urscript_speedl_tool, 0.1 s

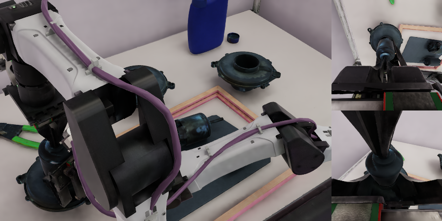R -211 605 486, -83 5 55, 55 -1 84, 72. L -207 511 480, -16 97 20, 77 -1 64, 8. Camera 705, 0 68 73, 100 0 0

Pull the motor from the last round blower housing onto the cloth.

speedl(in_tool([0.000, 0.000, 0.000, 0.00, 0.00, 0.00]), a=5) # right
rq_move(90) # right
speedl(in_tool([0.009, -0.001, -0.008, 0.01, 0.03, 0.00]), a=5) # left
rq_move(255) # left
